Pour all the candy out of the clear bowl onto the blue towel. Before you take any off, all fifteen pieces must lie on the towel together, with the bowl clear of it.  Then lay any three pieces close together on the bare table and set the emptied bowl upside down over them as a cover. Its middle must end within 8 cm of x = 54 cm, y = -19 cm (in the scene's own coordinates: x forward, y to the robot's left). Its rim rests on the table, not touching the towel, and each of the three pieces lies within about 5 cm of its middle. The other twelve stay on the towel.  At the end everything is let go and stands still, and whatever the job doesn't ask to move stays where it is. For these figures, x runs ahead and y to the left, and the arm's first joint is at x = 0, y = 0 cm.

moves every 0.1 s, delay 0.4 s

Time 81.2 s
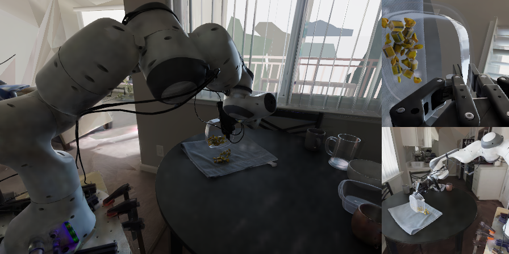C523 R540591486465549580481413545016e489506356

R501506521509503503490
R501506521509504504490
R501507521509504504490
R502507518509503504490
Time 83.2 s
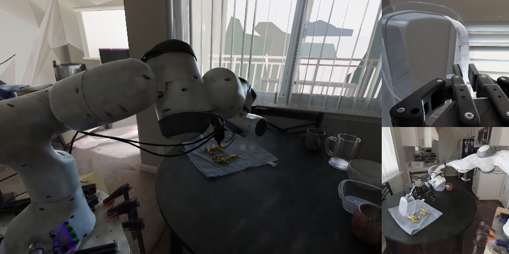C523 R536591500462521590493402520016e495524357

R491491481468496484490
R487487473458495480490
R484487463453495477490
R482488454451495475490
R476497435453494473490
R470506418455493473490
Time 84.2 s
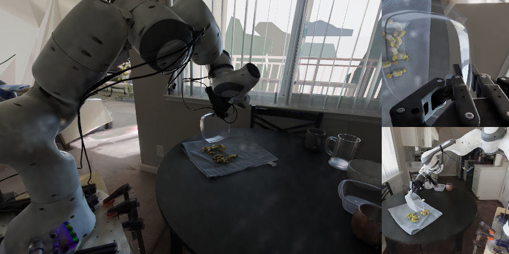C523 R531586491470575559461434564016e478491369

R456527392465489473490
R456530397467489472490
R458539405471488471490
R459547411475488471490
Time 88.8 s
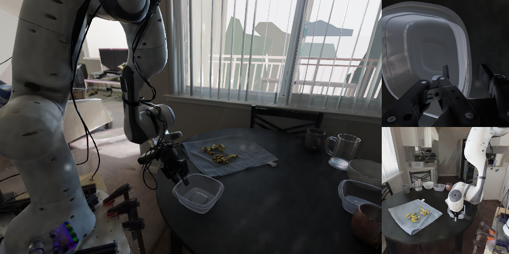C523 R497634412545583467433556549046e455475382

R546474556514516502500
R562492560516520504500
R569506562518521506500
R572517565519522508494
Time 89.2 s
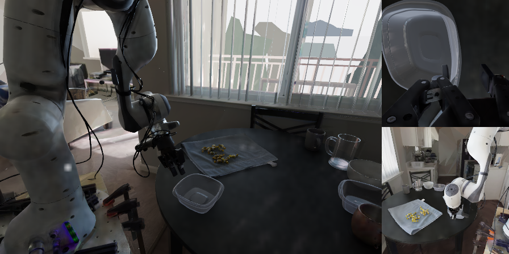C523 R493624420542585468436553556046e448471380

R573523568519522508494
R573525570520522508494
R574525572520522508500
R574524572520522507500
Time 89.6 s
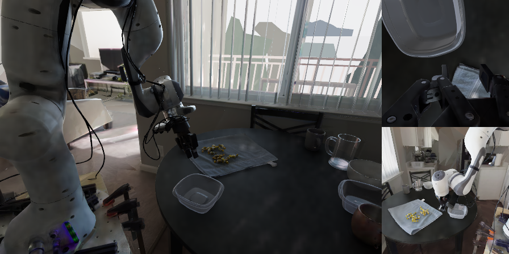C523 R509614435537589473451543576045e449471379

R575524571520522506500
R570524565518520505500
R565524558516519505500
R552524545512515504500
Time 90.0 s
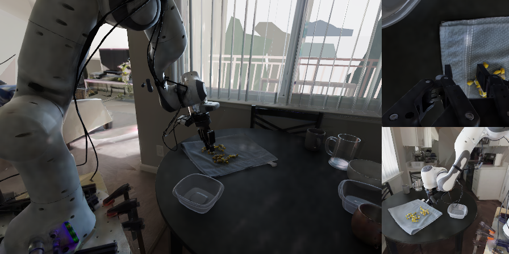C523 R532615455526595485473522594039e464483383

R540523535508512503500
R525521523504507502500
R514518515501504501500
R507516508499503501500
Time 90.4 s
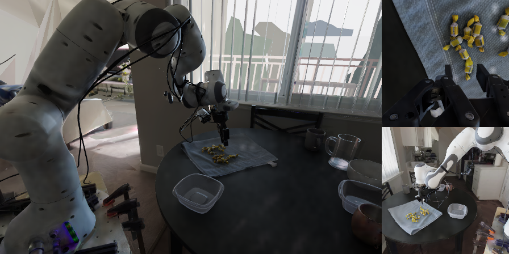C523 R548616469521598497489506599039e473493387

R504515504
R504514502
R504514501
R504513501
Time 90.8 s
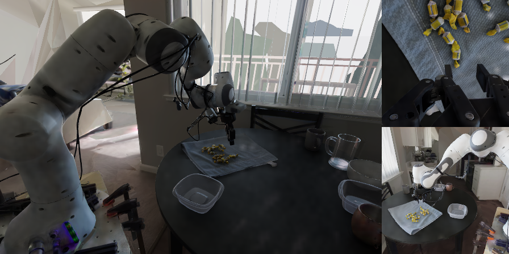C523 R555618475520598502495499600039e478501389

R504510500
R503506500
R502501499
R501498499
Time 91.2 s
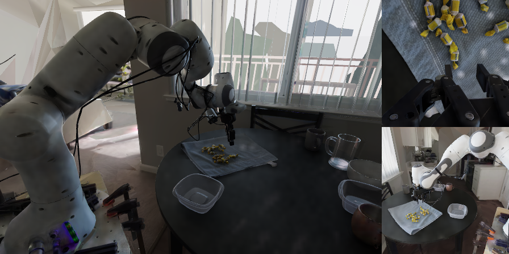C523 R555620476519598501497500600039e478503390

R500497499
R499497498
R498498498
R498498498
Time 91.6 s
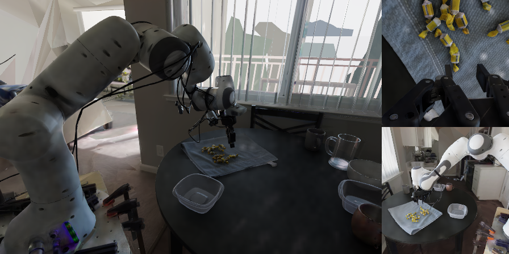C523 R556622476519598500497500600039e479505391

R498498498
R498498498
R498498498
R498498498
R498499498
R498499498
R498499498
R498500498
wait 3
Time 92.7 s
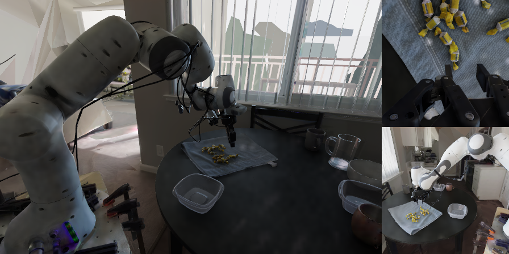C523 R556622477519598500497500600039e479505392

hold
hold
hold
R505510501
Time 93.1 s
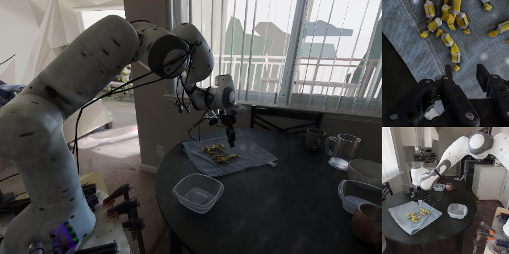C523 R556622476519598500497501600039e478505391

R509521500
R513532501
R516541504502501500500
R517539509
R517534512503500499500
R515524513503499498500
R513515514503499498500
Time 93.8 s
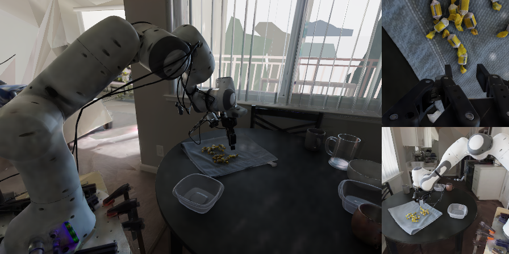C523 R557625473518598498498503600039e479506392

R511509513503499498500
R510506512502499498500
R509506511502499498500
R508507510
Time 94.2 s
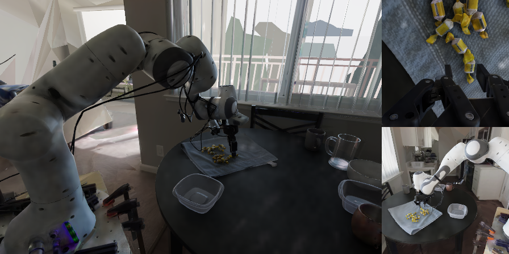C523 R559633472518598498500502600039e481512393

R508512509
R507515506
R506515503
R506514502
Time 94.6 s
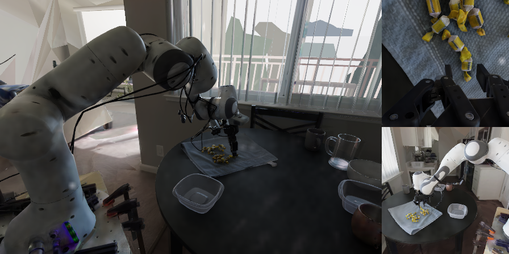C523 R560633474518598498500502600039e481513394

R505508501500498499461
R505504501500498499461
R504500501500498499464
R503499501500498499475
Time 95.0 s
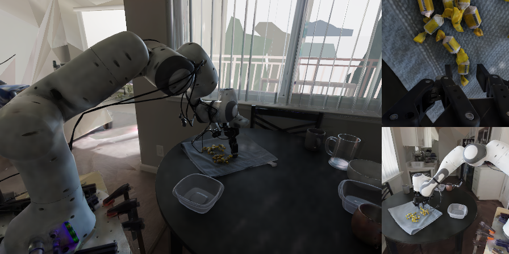C523 R561637475519598500500500600039e482517395

R503499500500498499485
R502499500500498499486
R502500500500498499486
R501500499500499500486
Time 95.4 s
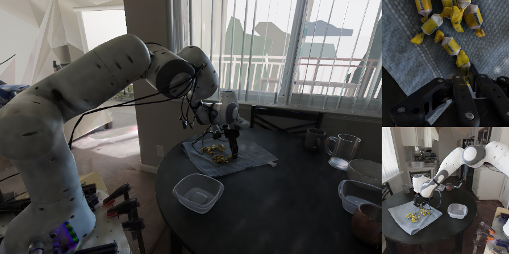C523 R561639475519598500500500600014e482518395

hold
hold
hold
hold
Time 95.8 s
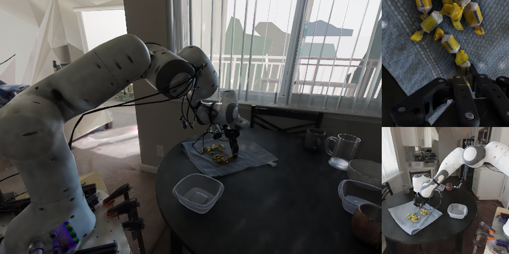C523 R562639476519598500499500600014e482518395

hold
hold
hold
hold
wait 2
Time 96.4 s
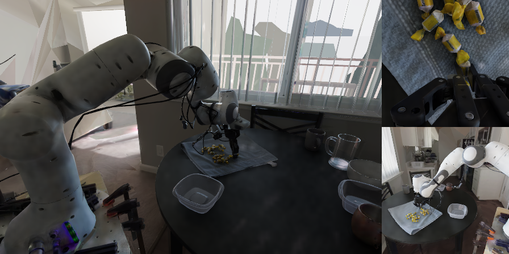C523 R562639475519598500499500600014e483519395

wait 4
R499483501
R499466500
R500453479500494500490
R499445456499489500490
R496458428497483501490
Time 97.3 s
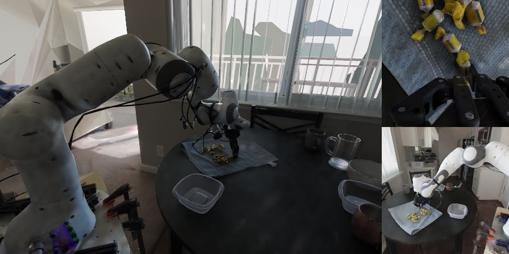C523 R562639476519598500499500600014e483518395

R492473409498479501490
R488486400498476501490
R484494398498474501490
R482495400498474501490
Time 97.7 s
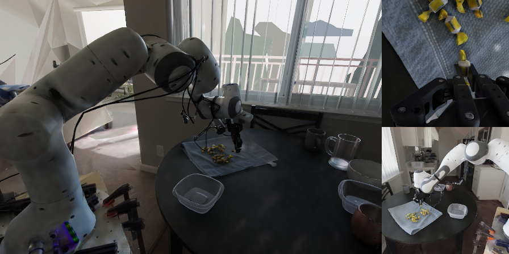C523 R565628473520598503491498600014e483512390

R482493403499474500490
R483491406499474500490
R485491407499474499490
R486491408499474499490
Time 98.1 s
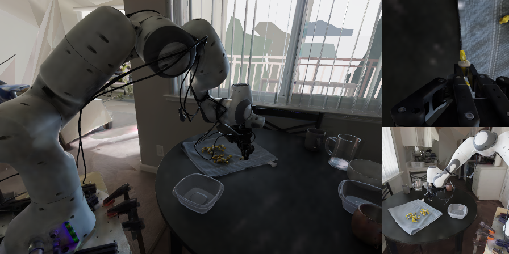C523 R567625446518598507468499595014e483500372

R487492409499474499490
R488495412499474499490
R489498416499475500490
R489514438499481500490
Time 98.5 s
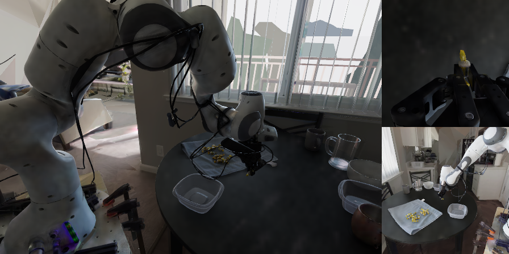C523 R566625418516598512444499583014e482493353

R489529458500487500490
R489535484500492501490
R493535498500495500490
R496524502
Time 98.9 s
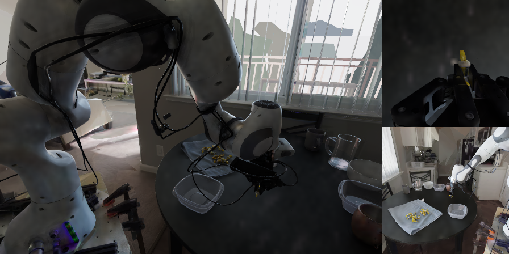C523 R565625390513598515424500565014e478492336

R501513501
R504504499
R506501497
R505500496
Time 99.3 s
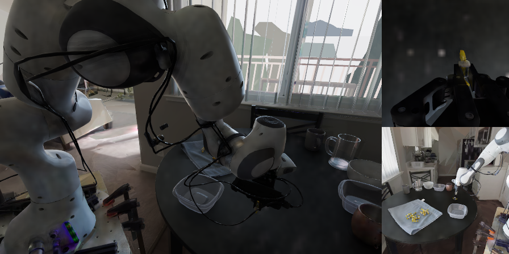C523 R562634383510598517419499558014e479495330

R504501495
R502505496
R501508497
R500509498
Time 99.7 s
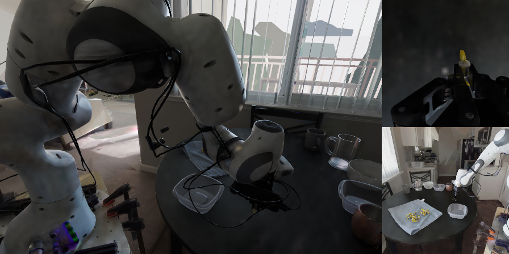C523 R562636384510598518418498557014e480497330

R500510500
R500508500500501500514
R501506501501502500509
R501504501501502501509
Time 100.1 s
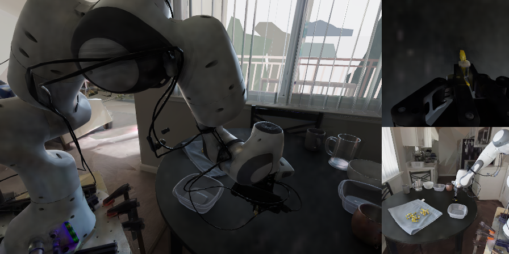C523 R562637383511598516418500557014e481497331

R501503501
R500502501
R499502501
R499502501
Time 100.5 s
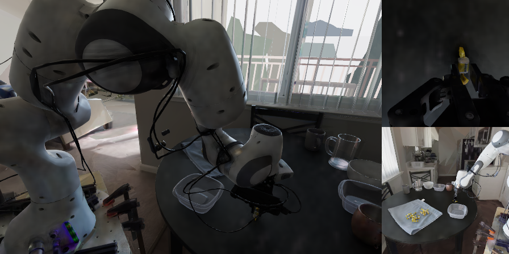C523 R562639383511598516418501557022e481498332

hold
hold
hold
hold
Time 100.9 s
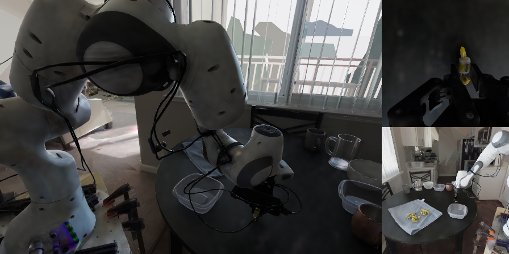C523 R563639383511598516418500557022e482498332

hold
hold
hold
hold
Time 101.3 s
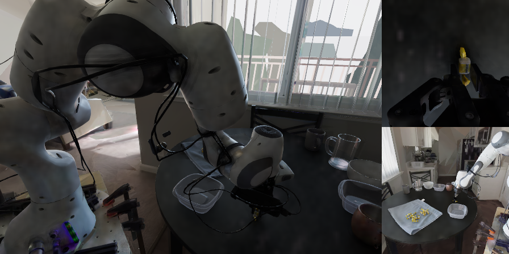C523 R563640383511598516418500558022e482499331

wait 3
R499482499
R499465499
R497451516499502500500
R492443531498503500500
R485456554497505500500
R479471569496507501500
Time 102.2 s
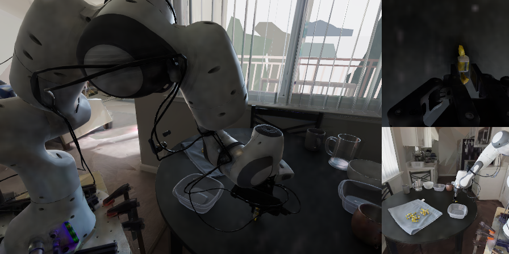C523 R563638384511598517419499558022e481498331

R477486578496509501505
R478494581496510501505
R484497578496510501505
R490496576496510500500
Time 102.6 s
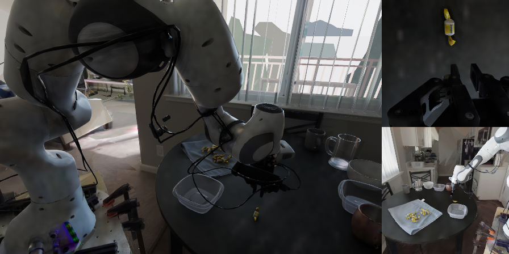C523 R564625395512598518421499561022e478492335

R495495575496511500500
R496496577497511500500
R496499579497511500500
R496502581498510500500
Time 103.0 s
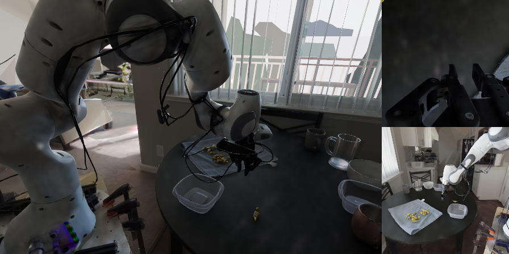C523 R556623423511598515426497568028e479490351

R498505574498509500505
R500506567498509500505
R503507550499507500500
R505506536499506500500
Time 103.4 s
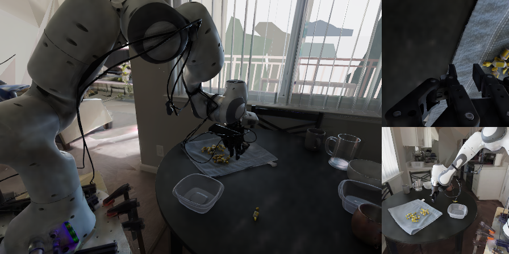C523 R553620447512599512434499575028e480492367

R507506519499504500500
R508506508
R507505502
R505505500
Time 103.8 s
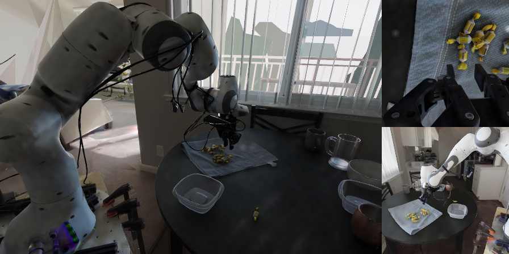C523 R550620468512599510440499580034e480497379

R503504500
R502504500
R501503501
hold
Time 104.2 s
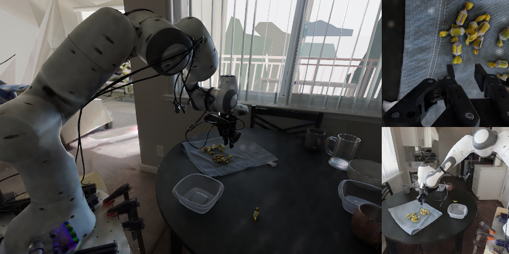C523 R552621471512599509442499581034e481500382

hold
hold
hold
hold
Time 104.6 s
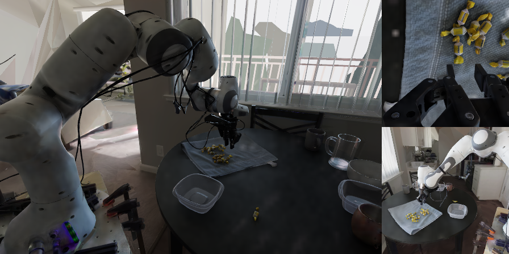C523 R552621471512599509442500582034e480501383

hold
hold
hold
R500510500
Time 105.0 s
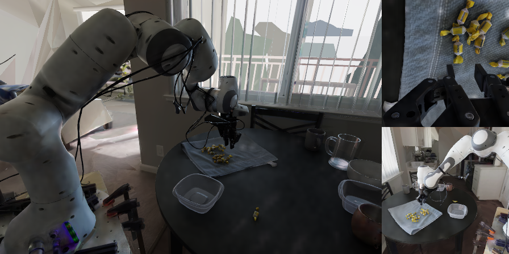C523 R552622471512599508442500582034e480501384

R501521501
R502531503
R504537505
R505533508
R506527509503499498500
R507516508503498497500
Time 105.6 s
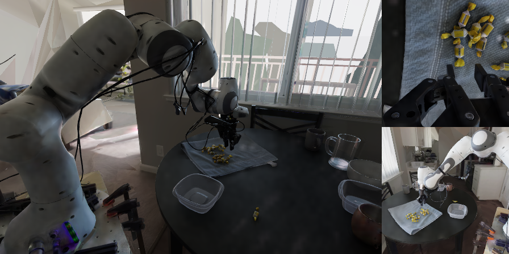C523 R552624470511599507443501582034e481502384

R507507507502498497500
R507501506502498496500
R506499505502498496500
R505499505502498496500
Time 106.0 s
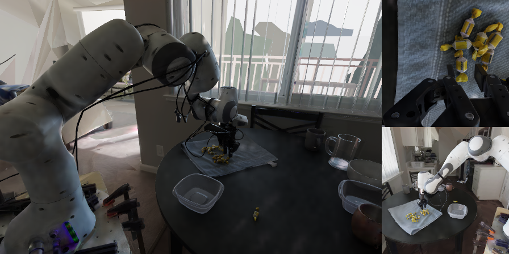C523 R551634471509599507443500582034e483508386

R505500504502499497500
R504505503
R503509502
R502512502
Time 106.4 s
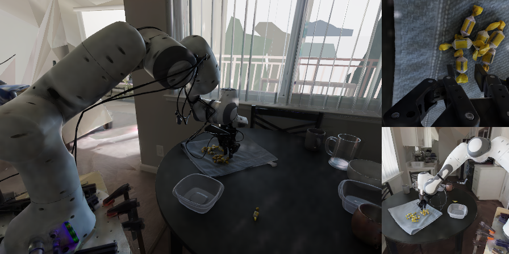C523 R552635471510599508443499582034e483509387

R502513502
R502509503500500499466
R502505503500500499466
R502502503500500499469
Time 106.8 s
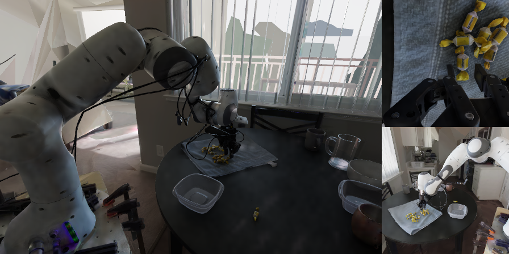C523 R553636472512599509442500581034e484510387

R502500502500501499480
R502500501500501500487
R501500500500501500487
R501501500500501500487
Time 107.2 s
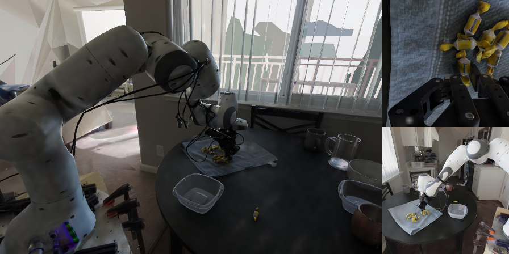C523 R553639472512599508441500581017e484512388

hold
hold
hold
hold
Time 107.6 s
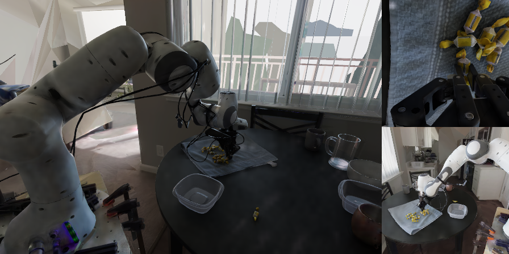C523 R554639473512599509441500581013e484512388

hold
hold
hold
hold
R499481500
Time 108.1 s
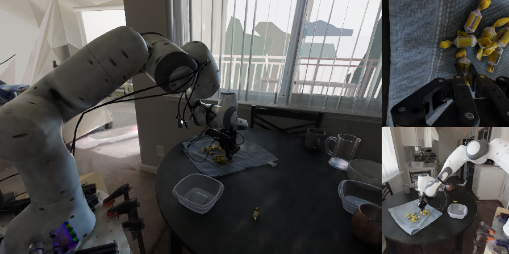C523 R554639473512599508442500581013e484512388

R499463499
R500451477500497500490
R498444454500495501490
R494458424499492503490
R491473403498489504490
R487486395499488504490
R484492397500487503490
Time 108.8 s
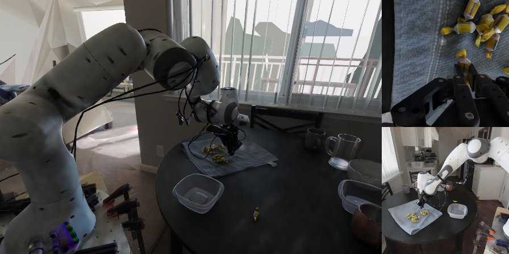C523 R557632473515598510442501581013e483509386

R482493402501487503490
R482491406501487502490
R484489408502486502490
R485488409502486502490
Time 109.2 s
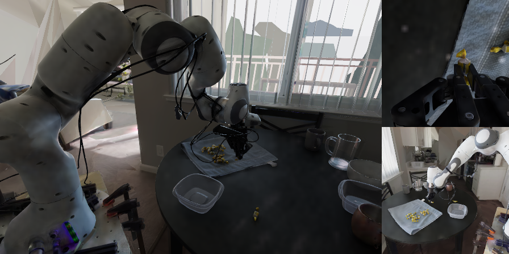C523 R561625447514599509436502577013e482498372

R487490411502487501490
R488493414502487501490
R487509436502489500490
R487524456502491500490
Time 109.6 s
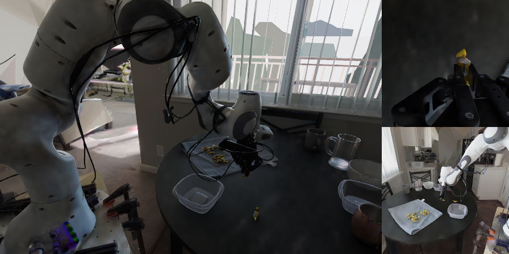C523 R560626417511599509428501569013e480491355

R487529482502493500490
R490530498502494500490
R494520505502495499490
R497510506501496499490
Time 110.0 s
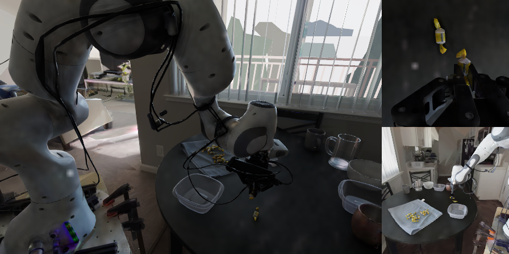C523 R560628390509599510422501562013e477489342

R501501504500497499490
R503497502500497498490
R503496501500497498490
R502497500
